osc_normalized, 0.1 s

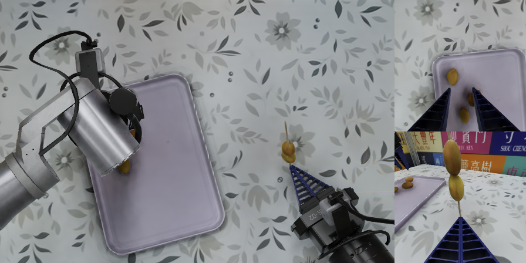R 349 -149 53, 85 49 -19, 50 -86 0, 2. L 453 170 78, 37 5 -93, 15 -99 1, 38. Camera 134 28 1151, 26 -1 -97, -3 -100 0

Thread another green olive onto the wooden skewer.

[0.000, 0.000, 0.000, 0.000, 0.000, 0.000, 1.00, 0.005, 0.016, -0.023, 0.000, 0.000, 0.000, 0.26]
